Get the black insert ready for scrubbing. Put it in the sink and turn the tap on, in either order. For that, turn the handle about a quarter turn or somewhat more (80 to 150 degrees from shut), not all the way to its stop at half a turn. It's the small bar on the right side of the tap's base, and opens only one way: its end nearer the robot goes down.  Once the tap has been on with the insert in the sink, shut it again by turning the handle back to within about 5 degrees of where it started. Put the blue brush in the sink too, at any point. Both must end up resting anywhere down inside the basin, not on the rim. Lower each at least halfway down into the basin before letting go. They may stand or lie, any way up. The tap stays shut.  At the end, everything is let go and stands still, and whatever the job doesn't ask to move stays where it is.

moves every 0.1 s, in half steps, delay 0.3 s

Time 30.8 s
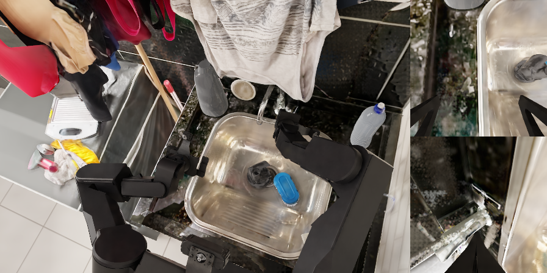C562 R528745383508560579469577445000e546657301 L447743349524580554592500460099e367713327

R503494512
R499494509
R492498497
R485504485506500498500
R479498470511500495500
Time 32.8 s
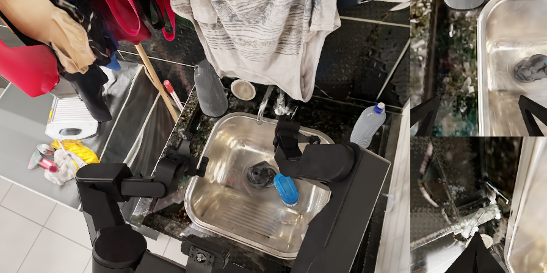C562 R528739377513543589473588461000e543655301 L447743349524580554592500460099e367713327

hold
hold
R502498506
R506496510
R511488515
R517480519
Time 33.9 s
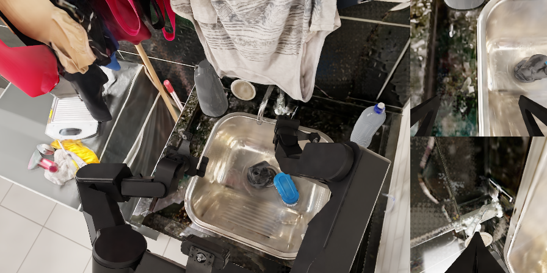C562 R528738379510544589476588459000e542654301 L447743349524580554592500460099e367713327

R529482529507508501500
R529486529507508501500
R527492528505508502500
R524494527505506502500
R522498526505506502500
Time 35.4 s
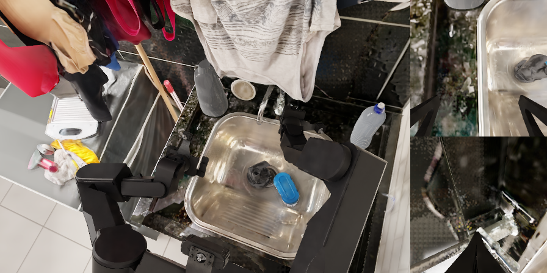C562 R534738387513542590476589462000e542657302 L447743349524580554592500460099e367713327

R498498490
R496476480
R484464457
R475456441
R481456419499500503540
R486458400499498503540
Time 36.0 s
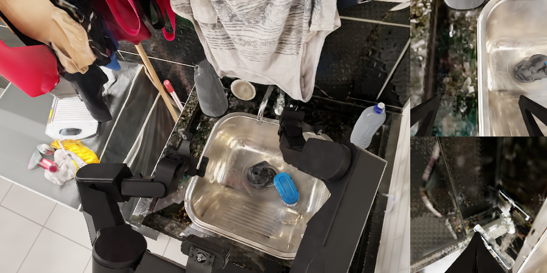C562 R531736384513543589476589461000e542654301 L447743349524580554592500460099e367713327

R492474428497498503540
R501496467494500502540
R508500494498502501540
R513498499500502500540
R511498500500502500524
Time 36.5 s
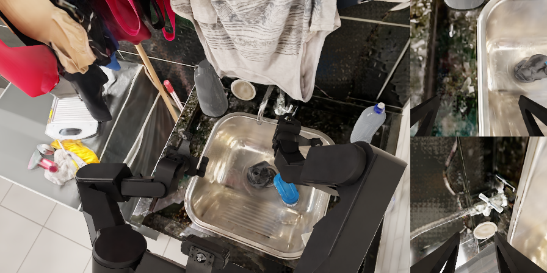C562 R526727369511542590475589461059e544643296 L447743349524580554592500460099e367713327

R513498499500504500510
R510498498
R508500499
R504502498
hold
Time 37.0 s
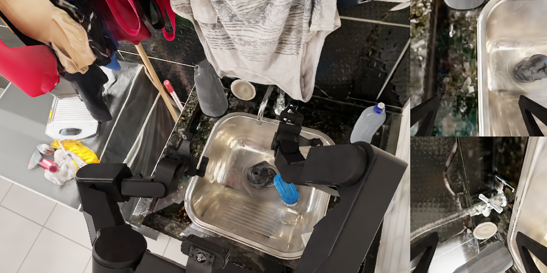C562 R527727369512543590475589461099e544643296 L447743349524580554592500460099e367713327

hold
hold
hold
hold
hold
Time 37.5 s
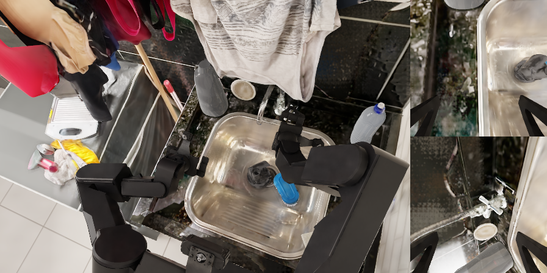C562 R528727369513543590475589461099e545643296 L447743349524580554592500460099e367713327

hold
hold
hold
hold
hold
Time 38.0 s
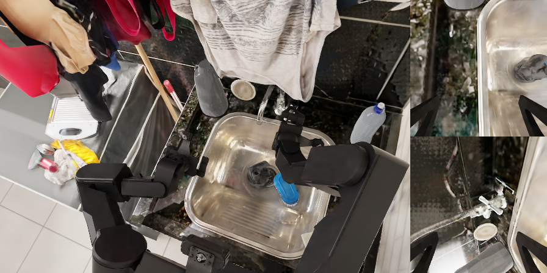C562 R528727369513543590475589461099e545643296 L447743349524580554592500460099e367713327

hold
hold
hold
hold
hold
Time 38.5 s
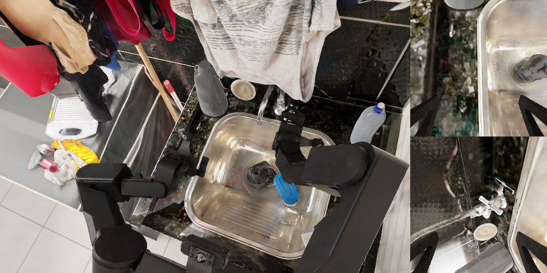C562 R528727369513543590475589461099e545643296 L447743349524580554592500460099e367713327

done
